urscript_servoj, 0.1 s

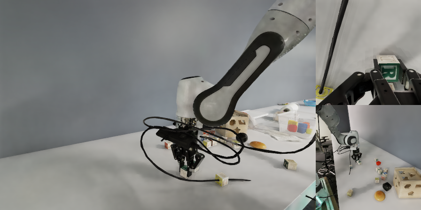R joints 3 4 16 -141 -3 145 112, 453 163 21, 0 0 -100, 100 2 0, 30. Camera 142 590 372, 73 -66 -19, -67 -74 1
servoj([0.0606, 0.0717, 0.2766, -2.4551, -0.0549, 2.5362, 1.9528])
rq_move(167)

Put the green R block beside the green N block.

servoj([0.0605, 0.0729, 0.2765, -2.4551, -0.0569, 2.5379, 1.9571])
rq_move(254)
